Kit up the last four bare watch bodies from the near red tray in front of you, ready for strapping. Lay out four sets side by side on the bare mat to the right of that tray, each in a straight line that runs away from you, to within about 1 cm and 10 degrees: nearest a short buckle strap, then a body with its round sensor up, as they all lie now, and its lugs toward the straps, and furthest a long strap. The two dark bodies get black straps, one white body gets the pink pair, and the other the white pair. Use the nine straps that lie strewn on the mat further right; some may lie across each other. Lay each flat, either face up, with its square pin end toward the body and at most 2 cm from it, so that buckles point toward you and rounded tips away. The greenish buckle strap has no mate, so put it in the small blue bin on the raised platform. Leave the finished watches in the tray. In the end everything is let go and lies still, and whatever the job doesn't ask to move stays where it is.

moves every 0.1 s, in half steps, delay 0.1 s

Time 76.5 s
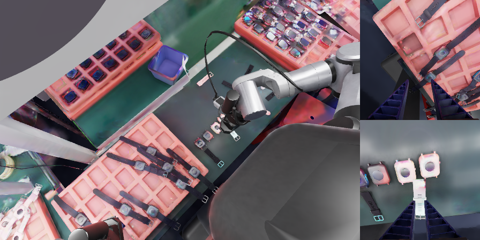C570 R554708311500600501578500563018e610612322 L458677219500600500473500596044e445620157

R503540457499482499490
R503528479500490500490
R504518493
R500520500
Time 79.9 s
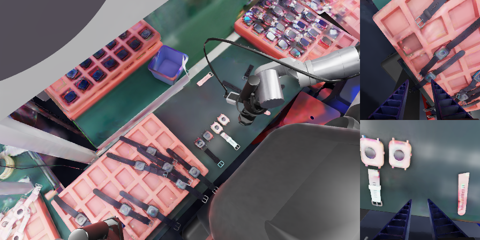C570 R572708325499600500556501583032e618594321 L458677219500600500473500596044e445620157

R547500553501488499500
R542500549500492500500
R533500532499496499500
R527502527501496499500
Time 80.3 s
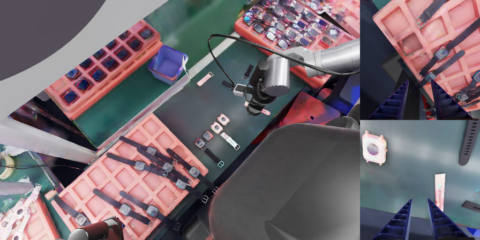C570 R581707335499600500549500587032e619589321 L458677219500600500473500596044e445620157

R524502521500494500500
R525502520499496499500
R519502517501496499500
R515500513
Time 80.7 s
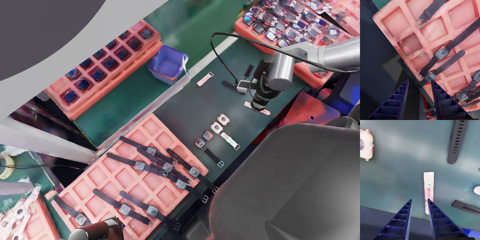C570 R584708339499600500546500589032e620587320 L458677219500600500473500596044e445620157

R513502506
R510502506
R510502506499498499500
R513502509
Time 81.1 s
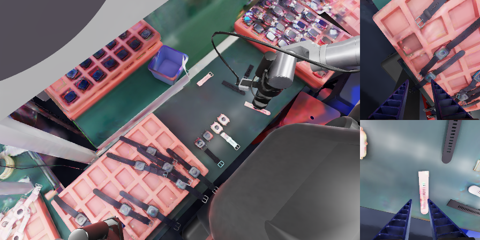C570 R586707341500600500545500590032e620587320 L458677219500600500473500596044e445620157

R512500511500498500500
R509500508
R507502504
R504502501
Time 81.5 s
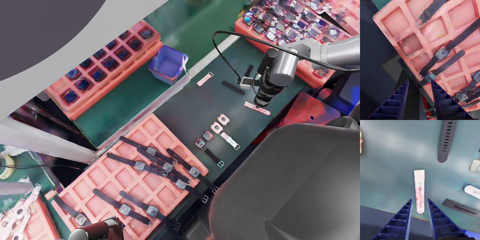C570 R587707343500600500543500590032e620586320 L458677219500600500473500596044e445620157

hold
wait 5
R500524497
R500544497
R500542497
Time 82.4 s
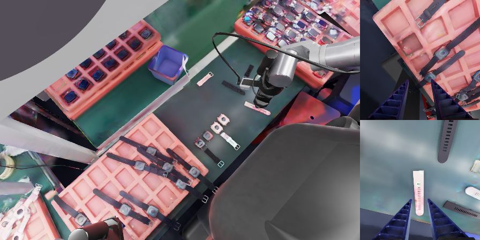C570 R588711343500600500543500590032e620589320 L458677219500600500473500596044e445620157

R501530501
R500518503
R500512503
R497504503500498500468
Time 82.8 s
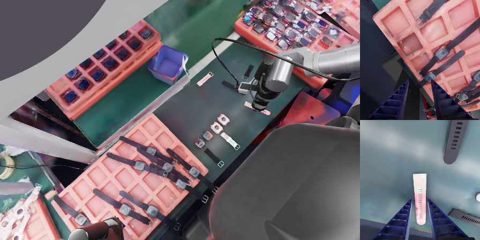C570 R588716342500600500544500590032e620595320 L458677219500600500473500596044e445620157

R499502501500498500468
R499502499500500500482
R499502499500500500482
R499502499500500500482
R499490499
R499478499
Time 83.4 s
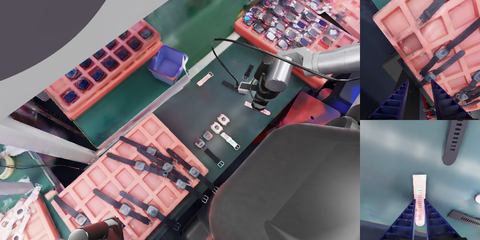C570 R588716343500600500543500590018e619594320 L458677219500600500473500596044e445620157

R499462501
R497454500
R499472501
R499492499
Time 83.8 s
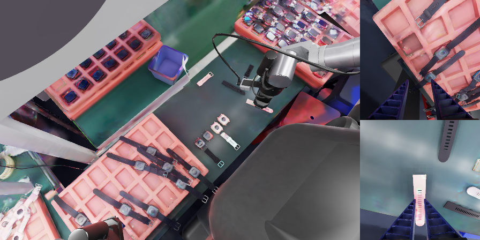C570 R588710343500600500543500590018e620589320 L458677219500600500473500596044e445620157

hold
hold
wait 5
R499500501500546500490
R499500501500594500490
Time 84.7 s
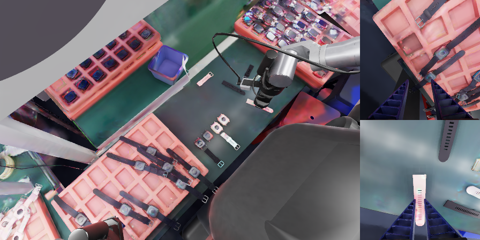C570 R588709342500600500550500587018e620588320 L458677219500600500473500596044e445620157

R503500503500606500490
R503500503500606500490
R503500503501606499490
R503500503501606499490
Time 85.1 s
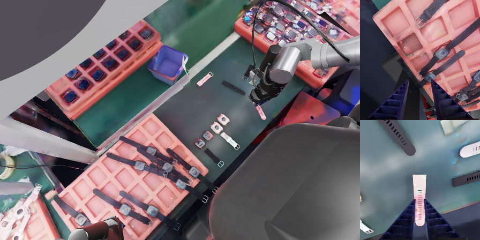C570 R587709342500600500597500526018e620588320 L458677219500600500473500596044e445620157

R501500501500606500490
R503500503500606500490
R503500503500606500490
R504500501500606500490
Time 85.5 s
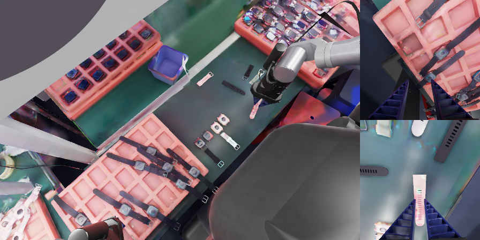C570 R587709343500600500579500438018e621586319 L458677219500600500473500596044e445620157

R503502500500606500490
R503502497499606499490
R483502495499570499490
R460500497500534500490e489508509
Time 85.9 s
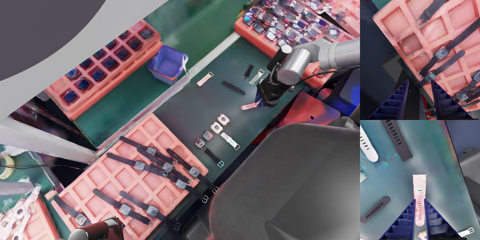C570 R587709343501600500519500402018e621585319 L458677219500600500473500596044e445620157

R438500498500530503490e485518514
R432500498500532500490
R429500496500534500490
R426498499500534503490
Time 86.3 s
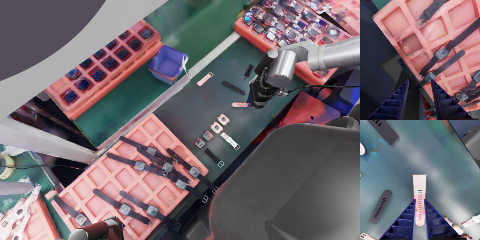C570 R576709343501600500497500400018e619589321 L458677219500600500473500596044e445620157

R428498500499534501490
R428498500500534500490
R427496504501534501490
R428496503501534501490
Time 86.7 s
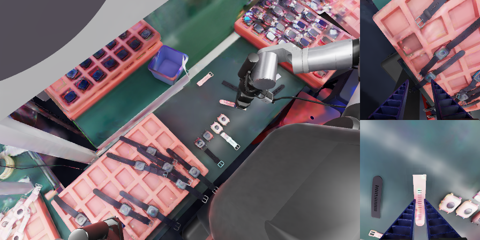C570 R561709343501600499470500405018e614597323 L458677219500600500473500596044e445620157

R429498501501534501490
R429498501500534500490
R429500501500534500490
R427502504501534501490
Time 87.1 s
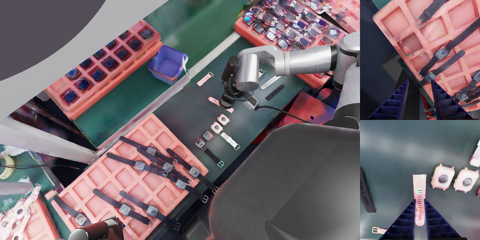C570 R547709342501600499446500416018e607606326 L458677219500600500473500596044e445620157

R439516502501530501490
R449526503500526500490
R475520501499514499490
R492516503
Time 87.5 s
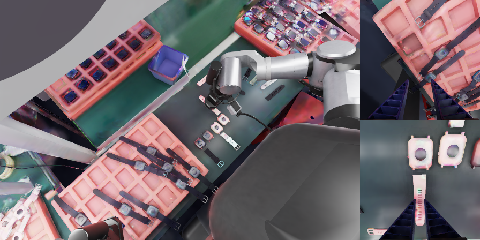C570 R535713342500600499430499429018e599615326 L458677219500600500473500596044e445620157

R500520503
R501518499
R503514500
R503508500501500499515
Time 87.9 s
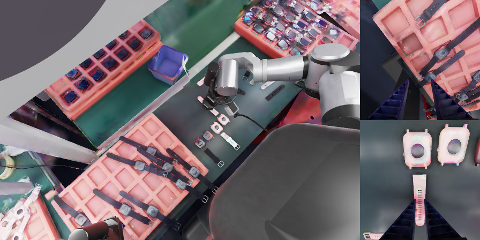C570 R535715343500600499429499429018e597616326 L458677219500600500473500596044e445620157

R501504499500500500515
R501502499500500500513
hold
hold
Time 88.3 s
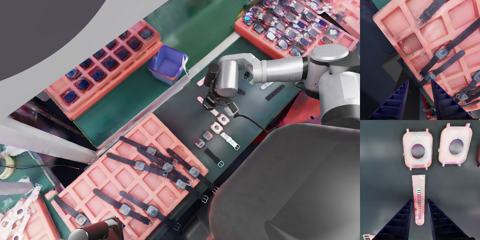C570 R535716343500600500429500429032e597617326 L458677219500600500473500596044e445620157

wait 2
R501490499
R501478499
R499464501
R496454502
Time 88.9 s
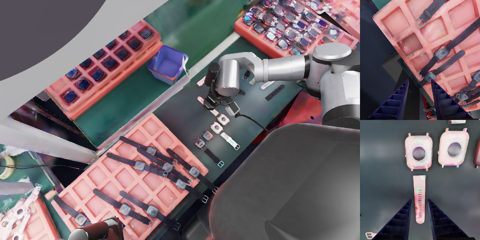C570 R536714342500600500429500429032e598615326 L458677219500600500473500596044e445620157

R495470503
R496490502
hold
hold
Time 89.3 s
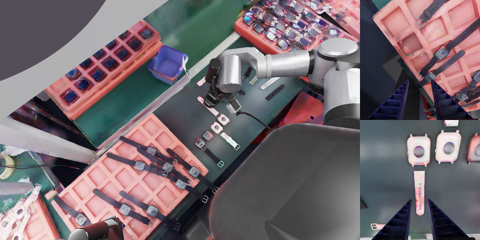C570 R535709343500600500429500429032e599612327 L458677219500600500473500596044e445620157

R502500504e500498500
R515502513499496499500e506494500
R534506528497492497500e513490498
R553508542496492496500e520486499
R564506552497490497500e524480497
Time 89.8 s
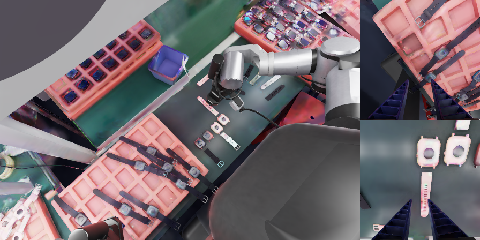C570 R541710347502600497434499425032e601611327 L458677219500600500473500596044e445620157

R570502560499490499500e527478497
R575498564500490500500e528478496
R572494567501492501500e525476496
R569492564503492503500e522476496
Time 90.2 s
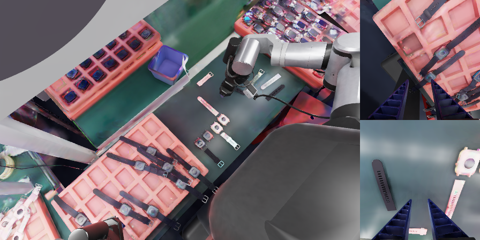C570 R555710359502600496441498419032e606606326 L458677219500600500473500596044e445620157

R560490559506494502500e520480496
R549490547504496501500e514484496
R529492528503498500500e507492498
R512496513e504496498
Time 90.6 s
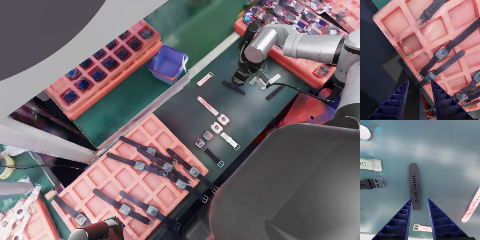C570 R564708367500600499444499417032e609603326 L458677219500600500473500596044e445620157

R502500504
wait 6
R500522500501496501500
R501544501
R505546497499498499500
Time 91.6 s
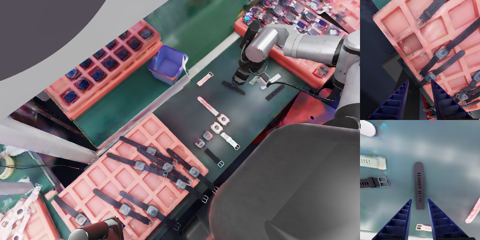C570 R565710369500600501446500416032e609605326 L458677219500600500473500596044e445620157

R506534500
R501518501
R499510501
R499504501500500500467
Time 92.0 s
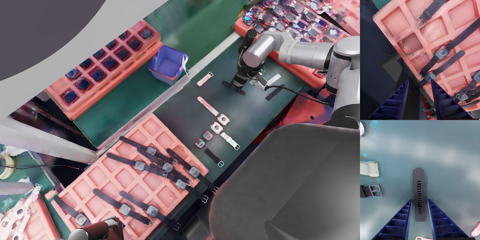C570 R565717369501600500446500416032e607609325 L458677219500600500473500596044e445620157

R500502500500500500467
R501502499500500500481
R501502499500500500482
R501502499500500500482
R501502499500500500482
R501490499
R503478497
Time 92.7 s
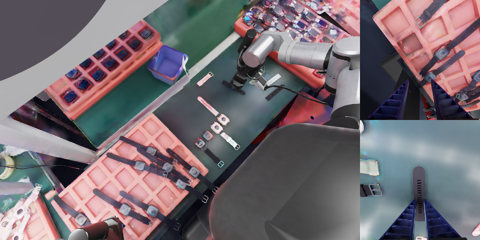C570 R565716369500600500446500416018e607608325 L458677219500600500473500596044e445620157

R501462499
R499454499
R497472500
R499492499
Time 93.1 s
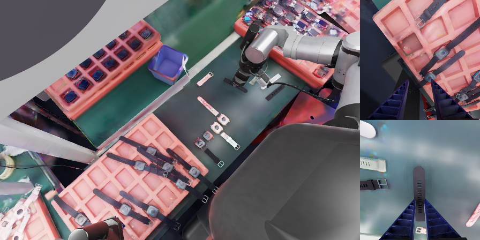C570 R565709369500600501446501416018e609604325 L458677219500600500473500596044e445620157

hold
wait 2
R488498489499484501490
R476498479499466501490
R469498475500460500490
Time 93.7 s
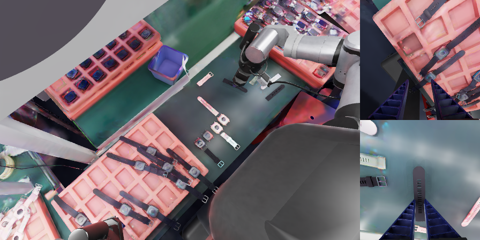C570 R563709367500600500457500410018e609604326 L458677219500600500473500596044e445620157

R469500475500460500490
R469500475500460500490
R469498475500462500490
R467498474500460500490
